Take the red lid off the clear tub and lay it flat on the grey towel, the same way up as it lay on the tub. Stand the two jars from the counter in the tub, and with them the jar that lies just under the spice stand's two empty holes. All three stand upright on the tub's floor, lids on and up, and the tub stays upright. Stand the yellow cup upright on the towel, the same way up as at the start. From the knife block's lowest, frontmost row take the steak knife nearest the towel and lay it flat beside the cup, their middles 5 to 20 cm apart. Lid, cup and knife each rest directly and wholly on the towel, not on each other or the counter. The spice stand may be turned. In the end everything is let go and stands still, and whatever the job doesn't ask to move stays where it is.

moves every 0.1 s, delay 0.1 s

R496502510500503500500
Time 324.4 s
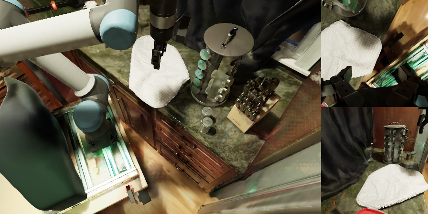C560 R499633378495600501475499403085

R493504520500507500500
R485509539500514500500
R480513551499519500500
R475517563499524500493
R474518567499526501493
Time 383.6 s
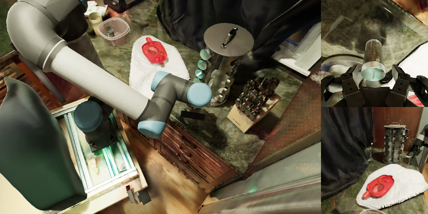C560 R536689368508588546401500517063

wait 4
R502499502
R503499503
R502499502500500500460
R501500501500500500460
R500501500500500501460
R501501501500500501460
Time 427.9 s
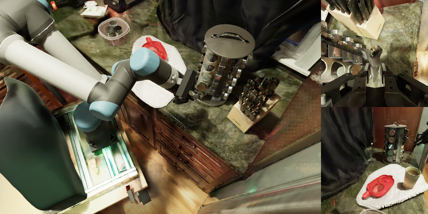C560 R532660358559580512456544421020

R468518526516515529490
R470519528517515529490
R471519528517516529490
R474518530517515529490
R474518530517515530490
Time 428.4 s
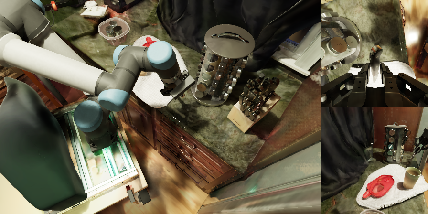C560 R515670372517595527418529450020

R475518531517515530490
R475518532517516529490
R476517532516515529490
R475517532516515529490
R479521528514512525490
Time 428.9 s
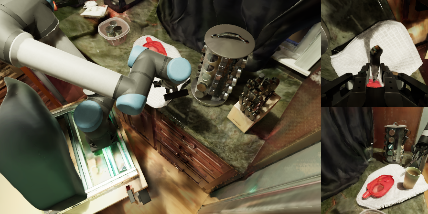C560 R504678385485586549404498473020

R483523524512511520490
R490535513507506511490
R495544506503503505490
R499542501
R500531501
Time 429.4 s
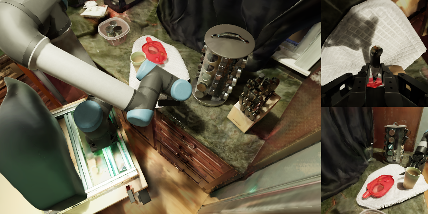C560 R498695393473574562404479483020

R500521500
R500517500
R500510500
R500505500
hold
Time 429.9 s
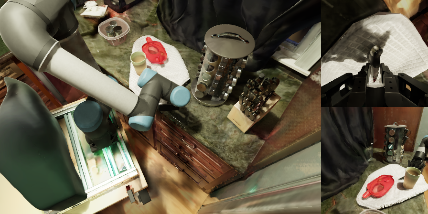C560 R498701393473573562404479483020

hold
R500501500500501500514
R500500500500501500509
R500500500500500500509
R501499500
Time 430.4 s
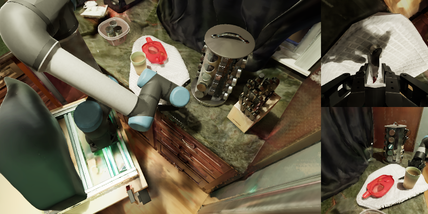C560 R498701393473573562404479483030

R501488498
R502477496
R503456494500500500508
R504442493500500500508
R505433492500500499518
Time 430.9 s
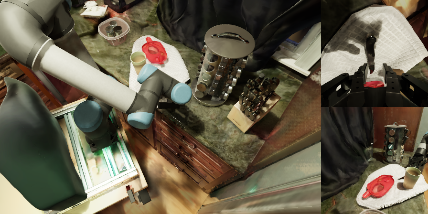C560 R498691392472573563404478483032

R505434492500500499511
R504449494499500499514
R502463496499500500505
R501482498
R501491499
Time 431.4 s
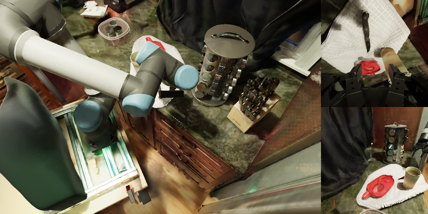C560 R500667389473573562404478483051

hold
hold
hold
hold
hold
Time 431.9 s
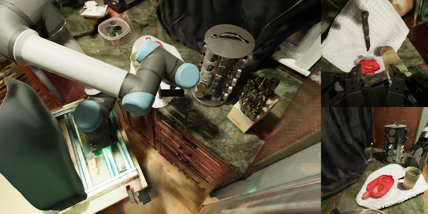C560 R500667389473573562404478483051

hold
hold
hold
hold
hold
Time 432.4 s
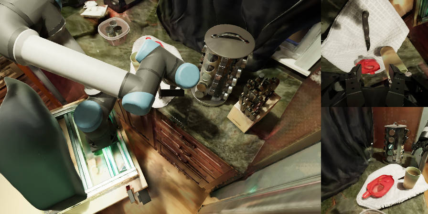C560 R500666389473573562404478483051

hold
hold
hold
hold
hold
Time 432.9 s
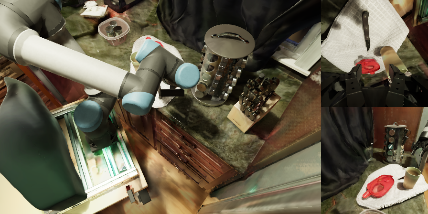C560 R500666389473573562404478483051

done
